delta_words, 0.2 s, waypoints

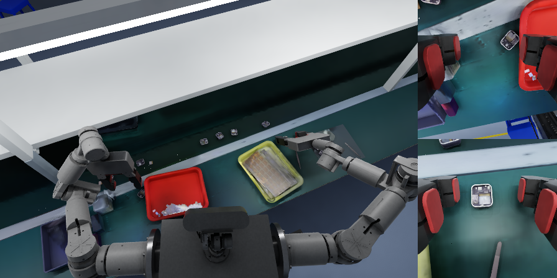R 445 1265 808, -16 77 62, 97 0 25, 106. L -435 1171 472, 0 100 -3, 100 0 2, 106. Camera 1293, -2 85 53, 100 2 0

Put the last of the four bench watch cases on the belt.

R left 3 down 1 near 1 tipaway 0 close 1 L right 1 up 1 away 2
